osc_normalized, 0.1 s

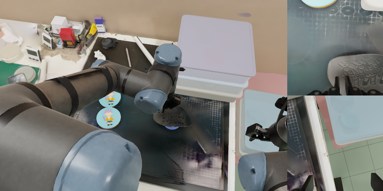R 350 -298 165, 18 -3 -98, -17 -99 0, 88. L 435 53 85, 0 0 -100, 13 -99 0, 13. Camera -6 10 875, 52 13 -85, 25 -97 0

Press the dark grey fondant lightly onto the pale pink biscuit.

[0.000, 0.000, 0.000, 0.000, 0.000, 0.000, -1.00, 0.000, -0.017, -0.001, -0.001, -0.005, -0.004, 1.00]
